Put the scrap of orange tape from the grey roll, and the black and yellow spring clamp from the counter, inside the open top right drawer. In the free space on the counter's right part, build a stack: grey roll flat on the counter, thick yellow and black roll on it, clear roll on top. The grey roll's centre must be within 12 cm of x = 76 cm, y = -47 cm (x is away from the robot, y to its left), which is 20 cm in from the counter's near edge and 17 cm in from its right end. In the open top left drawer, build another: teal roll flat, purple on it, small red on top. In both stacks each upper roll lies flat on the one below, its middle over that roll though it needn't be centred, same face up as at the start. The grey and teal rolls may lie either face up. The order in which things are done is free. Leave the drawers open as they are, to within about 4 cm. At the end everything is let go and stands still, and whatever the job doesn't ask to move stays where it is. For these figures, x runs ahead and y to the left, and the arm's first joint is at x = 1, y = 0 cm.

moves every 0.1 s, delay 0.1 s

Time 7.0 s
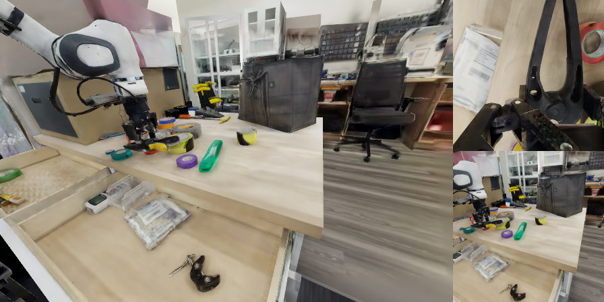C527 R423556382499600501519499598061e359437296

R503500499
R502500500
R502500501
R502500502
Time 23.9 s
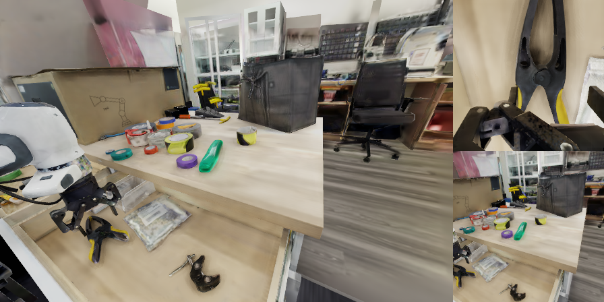C527 R398596332502600499556500583078e356435295

R505411538497484497500
R514422548496482495500
R525438559495479493500
R533452567494478491500
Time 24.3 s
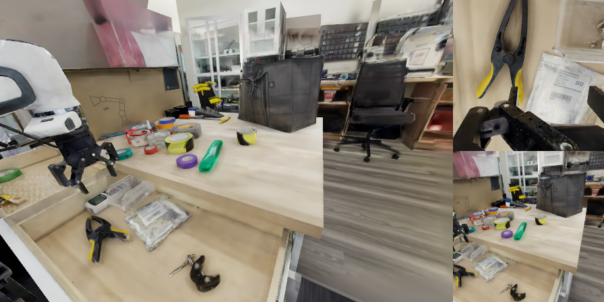C527 R401570344505600500540498592078e347424277

R538466573494475490500
R542476578494473489500
R545485581493471488500
R547490584493471488500
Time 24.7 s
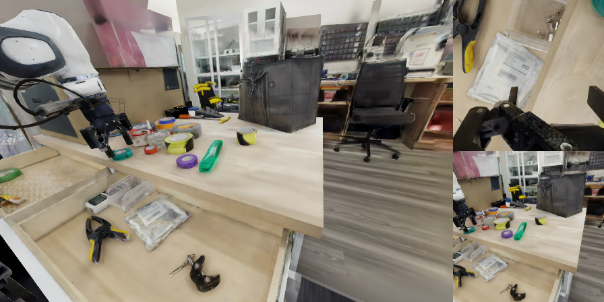C527 R411553369515599503513495599078e347426282

R548491586494471487500
R550490587495471487500
R551489586496472488500
R551488586497473489500
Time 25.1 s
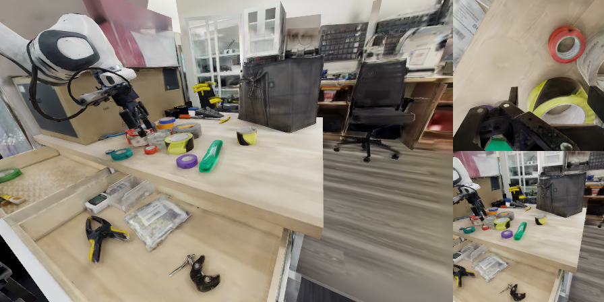C527 R423547394525596509482496598078e350435297

R551487588498476490500
R550488590499477491500
R546495587499481493500
R542503584500484494500
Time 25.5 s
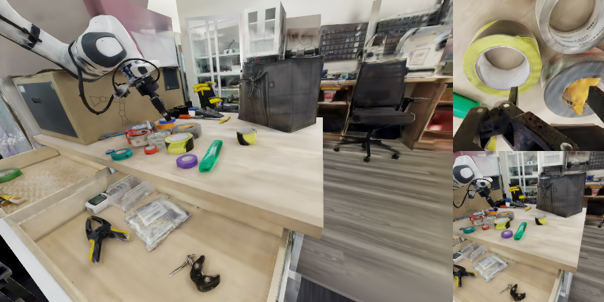C527 R436542418531594517458498591078e357448309

R532515566499489496500
R524524550499492497500
R514521532499496498500
R507513520
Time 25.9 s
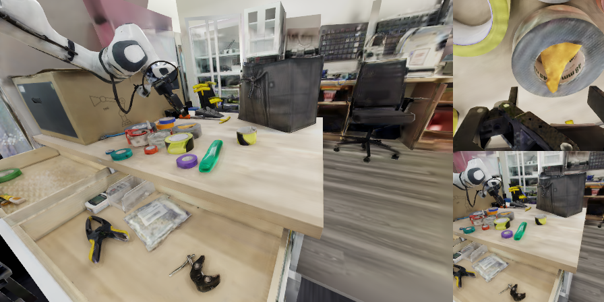C527 R445544435533592521447499585078e364465319

R503504511
R500499507
R498497504
R498499503
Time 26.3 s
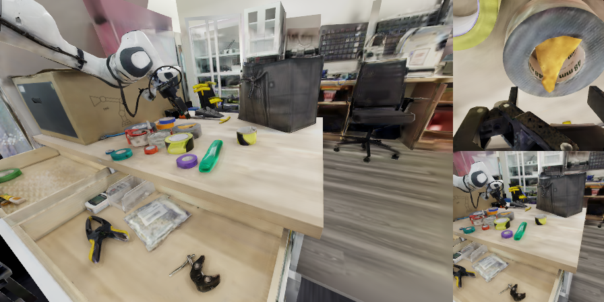C527 R447547438533592521447500585078e366471321

R499501501
R499503500
R500503499
R500502499
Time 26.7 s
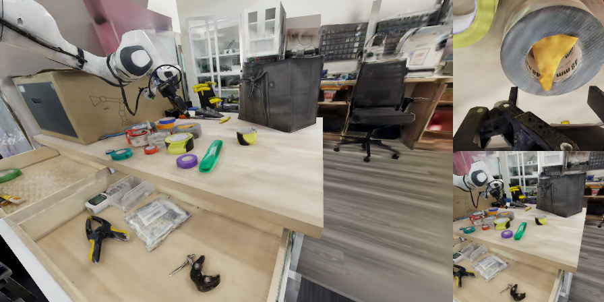C527 R446546439533592521446500584078e366472322

hold
hold
hold
R501508502501501498483
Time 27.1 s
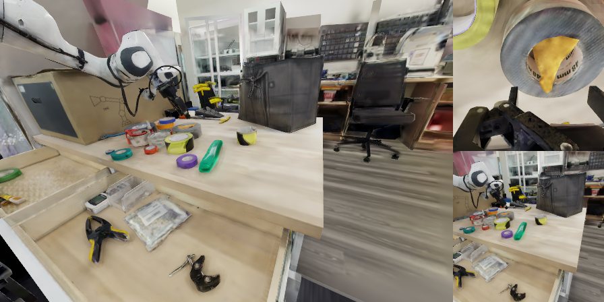C527 R446547439533592520446500584078e366473322

R501518505502501497483
R501525506502502497487
R501529506502502497500
R502526504502502497500
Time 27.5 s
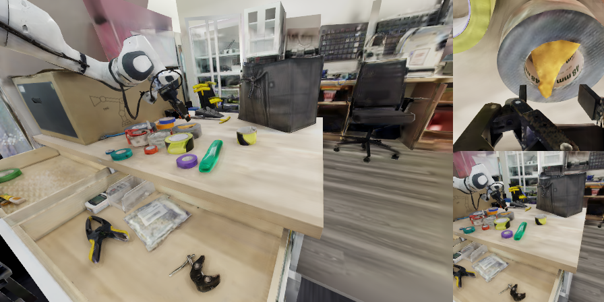C527 R446550440533592521446500584061e366474322

R503519503502502497500
R503510502501502497500
R502503502501502497500
R502499502501502497500
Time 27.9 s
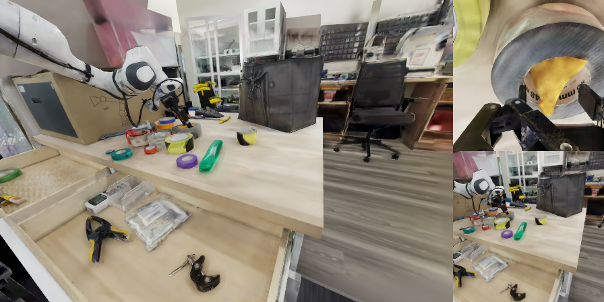C527 R446558440533592521446500584061e367478323

R502498502501503497500
R502498502501503497500
R502498501501502498500
R502499501
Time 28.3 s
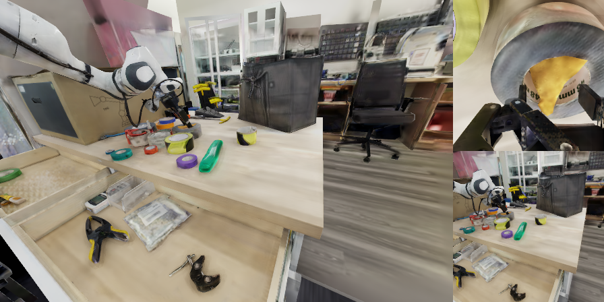C527 R446557440534591521447500585061e367478324

hold
R502501499
R501501499
hold
